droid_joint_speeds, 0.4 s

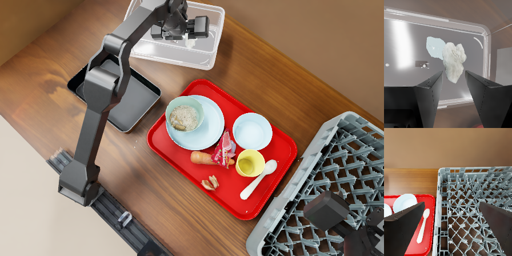R joints 1 69 73 -44 -1 0, 352 -240 294, 76 3 -64, 3 -100 -1, 86. L joints 15 146 133 -55 8 -21, 566 371 58, 40 -5 -92, 51 -82 26, 35. Camera 154 0 762, 24 19 -95, 65 -76 1

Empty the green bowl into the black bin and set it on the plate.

[0.00, 0.00, 0.00, 0.00, 0.00, 0.00, 0.00, 0.02, -0.12, 0.00, -0.12, 0.01, 0.01, 0.59]
